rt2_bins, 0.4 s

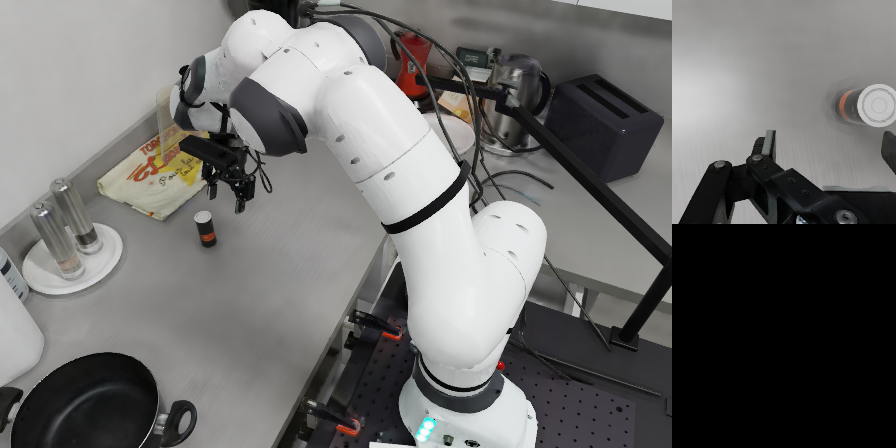R 601 -264 136, 7 31 -95, 98 -17 2, 80. Camera -7 456 984, 29 -64 -71, -91 -41 0

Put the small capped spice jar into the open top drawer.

0 146 131 130 122 128 117 21
